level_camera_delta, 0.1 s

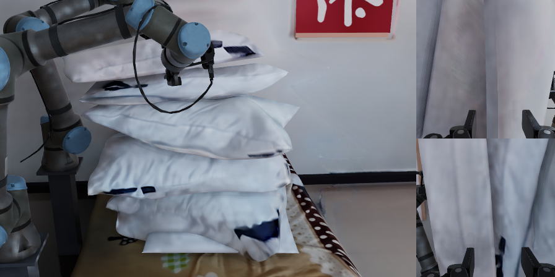R -119 275 1314, -27 40 88, 17 92 -36, 53. L -187 272 1706, 39 35 -85, 13 -94 -32, 52. Camera 950, 0 35 94, 100 0 0

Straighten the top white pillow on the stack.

R502500503501499501499 L502501498498500501501
